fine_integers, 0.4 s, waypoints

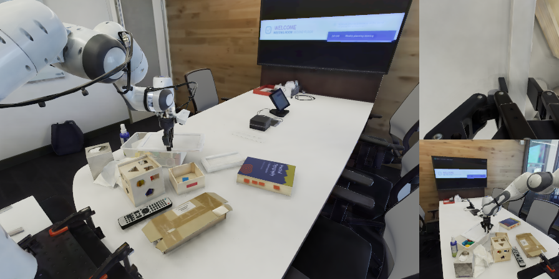R 686 264 128, 0 0 -100, -82 -58 0, 30. Camera 79 -489 643, 69 57 -45, 63 -78 -2
68554,26414,12759,-27871,14421,-43,2951

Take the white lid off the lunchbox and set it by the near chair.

68379,26490,12860,-27876,14424,95,2
